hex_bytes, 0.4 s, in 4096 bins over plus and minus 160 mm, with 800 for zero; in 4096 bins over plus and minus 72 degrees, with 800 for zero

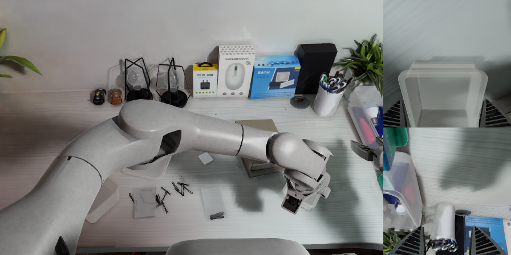R 471 744 595, -6 56 83, -99 7 -12, 63. L 319 856 534, 29 87 41, -82 0 57, 105. Camera 891, -1 75 66, 100 1 0

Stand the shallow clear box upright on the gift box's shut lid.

80080080080080080075B8018027FB7FF7FC7F8210
